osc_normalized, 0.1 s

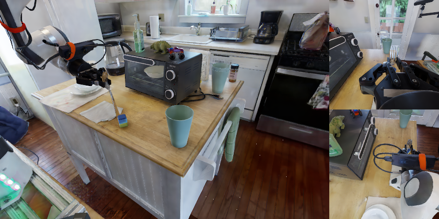R 394 -34 164, 0 -97 -24, -100 0 1, 26. Camera 12 -551 413, 71 46 -54, 52 -85 -4

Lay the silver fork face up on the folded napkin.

[0.000, 0.051, -0.020, 0.000, 0.000, 0.000, 1.00]
